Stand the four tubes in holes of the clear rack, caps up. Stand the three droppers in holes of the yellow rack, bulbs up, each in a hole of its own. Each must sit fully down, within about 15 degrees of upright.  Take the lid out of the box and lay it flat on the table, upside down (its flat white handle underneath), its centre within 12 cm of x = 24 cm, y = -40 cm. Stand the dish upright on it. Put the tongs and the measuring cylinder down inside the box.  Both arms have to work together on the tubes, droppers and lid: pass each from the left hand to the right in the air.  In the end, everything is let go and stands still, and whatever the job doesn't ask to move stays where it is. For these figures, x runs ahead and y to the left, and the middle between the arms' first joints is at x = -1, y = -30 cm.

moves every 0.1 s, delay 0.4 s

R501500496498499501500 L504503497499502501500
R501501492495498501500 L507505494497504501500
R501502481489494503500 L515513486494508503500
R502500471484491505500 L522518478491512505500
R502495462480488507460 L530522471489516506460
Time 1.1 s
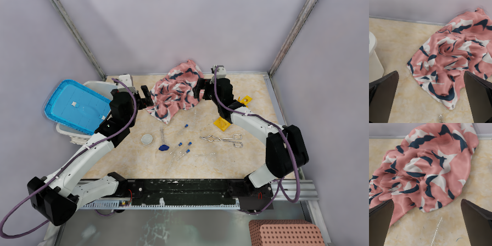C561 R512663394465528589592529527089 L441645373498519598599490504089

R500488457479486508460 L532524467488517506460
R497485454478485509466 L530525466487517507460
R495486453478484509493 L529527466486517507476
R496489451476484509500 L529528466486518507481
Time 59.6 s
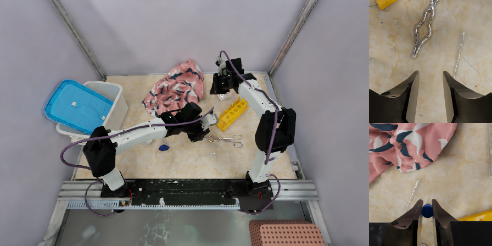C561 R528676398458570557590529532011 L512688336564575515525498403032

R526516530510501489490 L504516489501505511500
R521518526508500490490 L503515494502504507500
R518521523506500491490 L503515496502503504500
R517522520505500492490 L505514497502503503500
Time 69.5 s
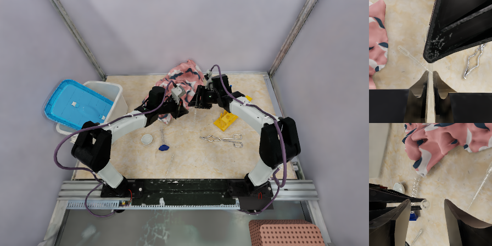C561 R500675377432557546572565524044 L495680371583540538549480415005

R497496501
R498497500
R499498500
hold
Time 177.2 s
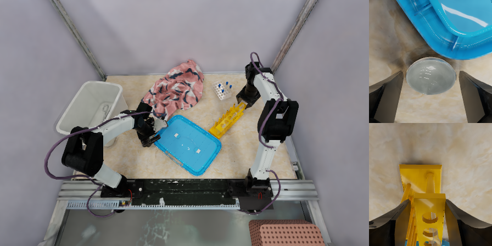C561 R572695387517597518570501429041 L438712345519598509541501409068

R499507497 L498502497
R500507497 L498502497
R500507497 L498500498
R500507497 L499498498
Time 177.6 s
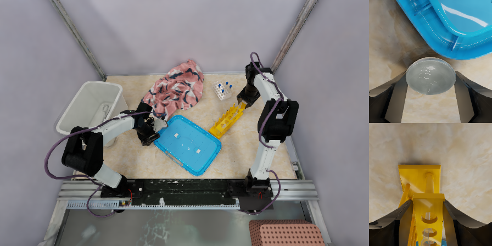C561 R572695387517597518570501429038 L438712345519598509541500409060

R501507499 L503489499499501500490
R503507501 L506479498499503500490
R506506505 L516468499499506500490
R508506509 L526458503502509499490
R509506510 L528460505504510498490
R511505512499501500490 L534466502503511498490
R512505513 L536471498502511499490
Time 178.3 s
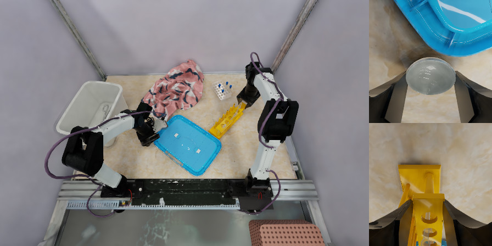C561 R572695387517597518571501429038 L438711343518598506541498409060

R513505515 L544476497502513499490
R500500500500500500490 L500500500500500500490
R500500500 L500500500500500500490
R499500497 L491501501
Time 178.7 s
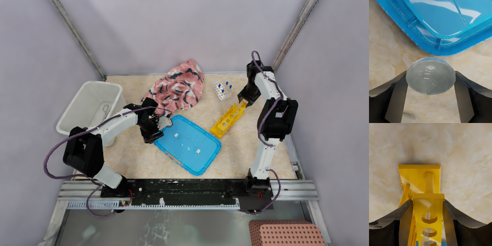C561 R574695389516597518571501430038 L445703344519598504531498405060

R499501497 L504493503503501498490
R499501497 L509492503503502497490
R498501497 L508492504503502497490
R498501497 L508492504503502497490
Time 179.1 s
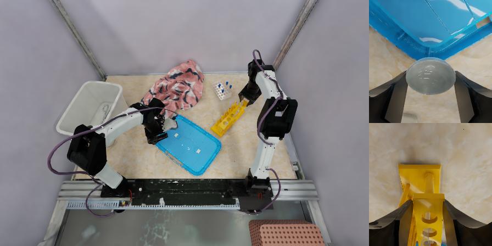C561 R575695391516597518571501430038 L449703342517599501527496404061

R498501497 L508492504503502497490
R499500497 L512491504503503497490
R499499498 L516491504503504497490
R500497498 L528489503504506497490
R500495499 L537490501503508497490
R502494501 L545491500502510497490
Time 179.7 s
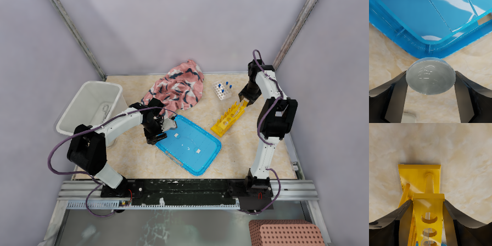C561 R575695391516597518571501430038 L448703342516599500527496404061

R503494503 L546493499501510498490
R505494506 L545493499501509498490
R507494508500501500490 L545492498501509498490
R508494509 L545491497501509498490
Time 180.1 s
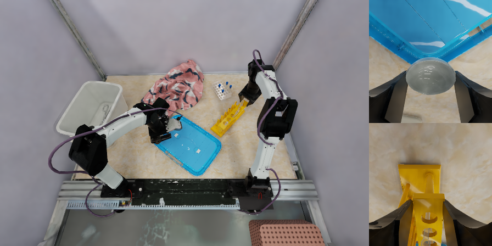C561 R575695391516597518571501430038 L457700342519598502518499402061

R508494508500502500490 L545492497500509498490
R508493508 L544493497500509499490
R508493508 L543495497500509499490
R507493508500502500490 L540502496500510499490
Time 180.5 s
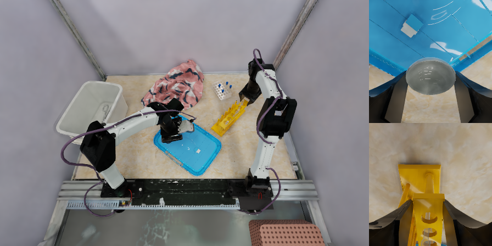C561 R576695392516597518571501430038 L472699342521598502505501400061

R507493507 L537508496500510499490
R507493507 L527512497500509499490
R507493507 L521512499500507499490
R507494507 L514507501501505498490
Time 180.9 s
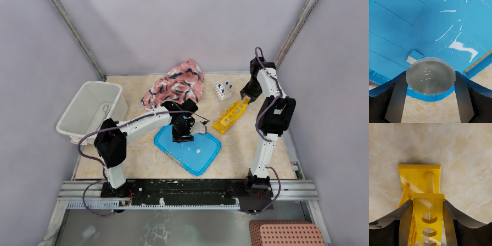C561 R578695395517597517570501429038 L486697341523597500493502400061

R506495505500502500490 L511501504501503497490
R504497503 L510497504502502496490
R503498502 L509496504502502496490
R503499502 L508497504501502496490
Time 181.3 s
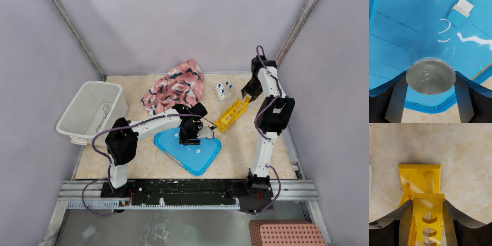C561 R580695397517597517570501428038 L493701339520598497486500401061

R503499502 L508497503501502497490
R503499502 L507497503501501497490
R503499502 L505497502
R502499502500501500519 L503499500
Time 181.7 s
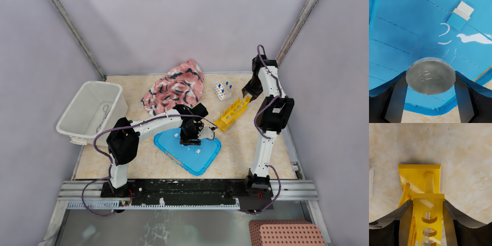C561 R581695398517597517569501428038 L494702339521598497485501401061

R502499501500501500519
R501499500500501500519
R501498500
R499493500
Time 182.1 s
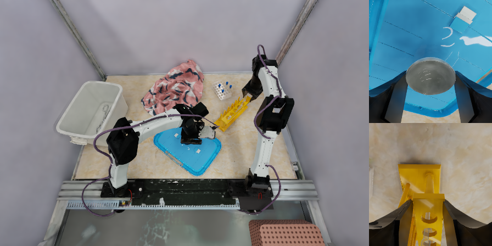C561 R581695399517597517569501428038 L495701340523597499484502401061

R498491500
R498491500
R499491500
R499492500
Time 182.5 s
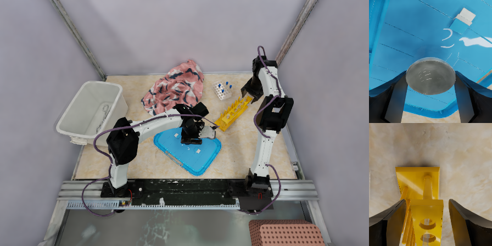C561 R582697399516597515569500427056 L496701340524597498484502401061

R498488500503500498500
R497484501504499497500
R499472500508498493500
R500462499511497489500
R505454496514493488500
R510450496517489488500
R514452494518484489500
R515456493519480489500
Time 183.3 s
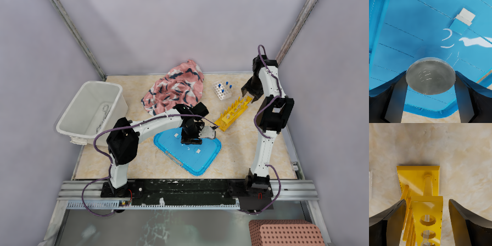C561 R582695399517597516569500428056 L496701340524597498484502401061

R510466488518477490500
R505474485518477490500
R493484480518476492500
R484490479519475493500
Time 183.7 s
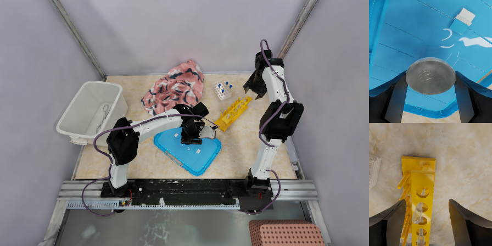C561 R582680394523592532576504435056 L496701340524597498484502401061

R480493478519475493476
R478492479520475494476
R477491480520475494482
R476492479520475494500
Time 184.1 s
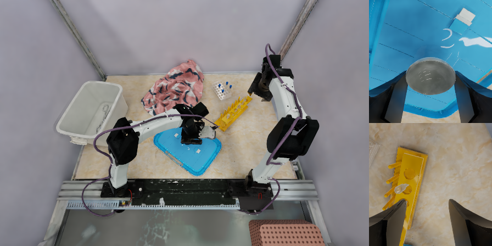C561 R583673383523585547587505450056 L496701340524597498484502401061

R474494479519477494500
R471496480518478494500
R465499485515480495500
R461502488513482495500
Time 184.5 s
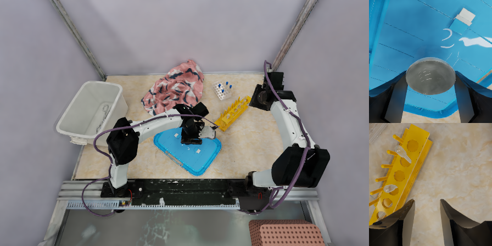C561 R578672371516577562595506469033 L496701340524597498484502401061

R458505489512485496500
R460507489510487496500
R475505495508493497500
R480503498508496498500
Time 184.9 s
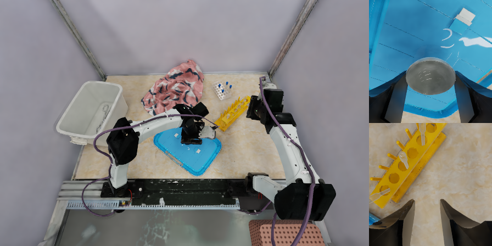C561 R570671360507567574599505487033 L496701340524597498484502401061

R483504500508498498500
R480508498507498498500
R484506500506498499500
R489505505506500500500
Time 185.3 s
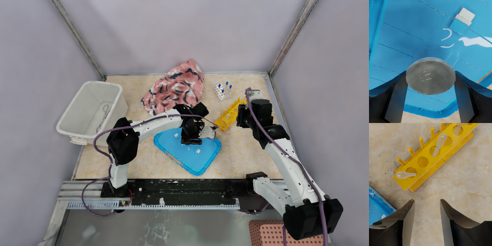C561 R557672354496561579600503503033 L496701340524597498484502401061

R491506508505502500500
R490508508504501500500
R489507508504501501500
R491508509504501501500
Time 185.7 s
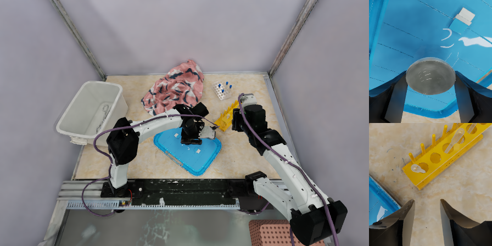C561 R552674352493559580600500508033 L496701340524597498484502401061

R493508508503501501500
R493510509
R493510510
R493510510
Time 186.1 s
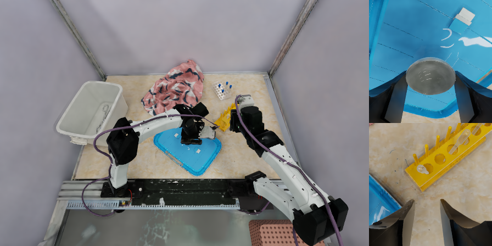C561 R549674352493557582600500509033 L496701340524597498484502401061

R495509508
R496507507
R497506507
R497506506
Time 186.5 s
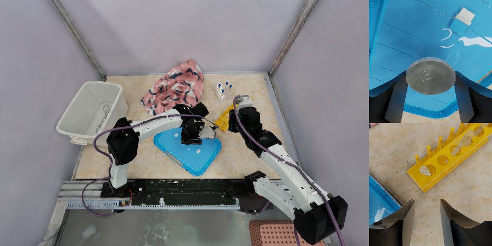C561 R548675352493556582600500508033 L496701340524597498484502401061

R497506506
R497505505
R498502505
R498498504
